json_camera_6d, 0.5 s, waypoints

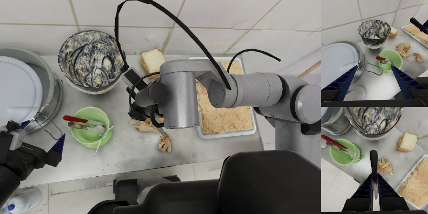R -60 -6 639, -39 2 92, 71 -63 31, 16. L -327 64 569, 16 -58 80, 92 38 9, 103. Camera 860, 21 -24 -95
{"right": {"position": [-0.060, -0.006, 0.639], "rotation": [-0.589, -0.775, -0.228, 0.710, -0.631, 0.312], "gripper": 0.016}, "left": {"position": [-0.327, 0.064, 0.569], "rotation": [0.355, -0.721, -0.594, 0.921, 0.378, 0.093], "gripper": 0.103}}

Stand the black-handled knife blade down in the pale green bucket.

{"right": {"position": [-0.152, -0.047, 0.570], "rotation": [-0.568, -0.490, -0.661, 0.392, -0.867, 0.306], "gripper": 0.000}, "left": {"position": [-0.327, 0.064, 0.569], "rotation": [0.355, -0.721, -0.594, 0.921, 0.378, 0.093], "gripper": 0.103}}
